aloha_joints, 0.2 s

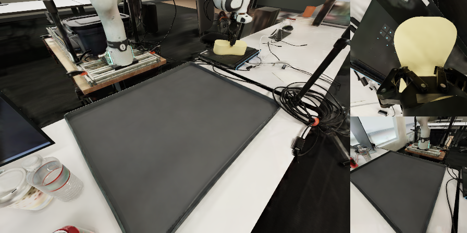R joints 54 58 12 -63 -12 122 23, 364 680 69, -1 1 -100, -70 71 2, 67. Camera 910 -357 469, -51 46 -72, 67 74 1
[0.947, 1.015, 0.202, -1.107, -0.204, 2.123, 0.400, 0.76]

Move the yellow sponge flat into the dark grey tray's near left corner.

[0.967, 1.066, 0.189, -1.061, -0.219, 2.130, 0.404, 0.30]
